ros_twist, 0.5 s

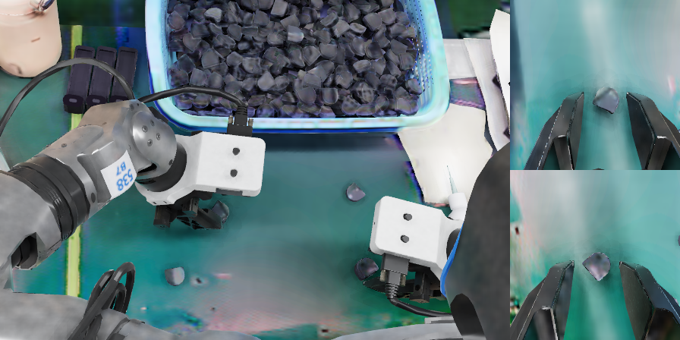R 150 -59 31, 12 48 -87, 96 -26 -1, 33. L 214 97 28, -11 -58 -81, -99 16 1, 32. Camera -4 201 718, 34 -19 -92, -6 -98 18

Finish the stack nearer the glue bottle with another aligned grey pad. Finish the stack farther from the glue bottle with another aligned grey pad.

right_twist: {linear: {x: 0.006, y: -0.005, z: 0.027}, angular: {x: 0.00, y: -0.01, z: -0.01}}
right_gripper: {position: 0.034}
left_twist: {linear: {x: -0.008, y: 0.008, z: 0.027}, angular: {x: 0.01, y: 0.01, z: -0.07}}
left_gripper: {position: 0.034}
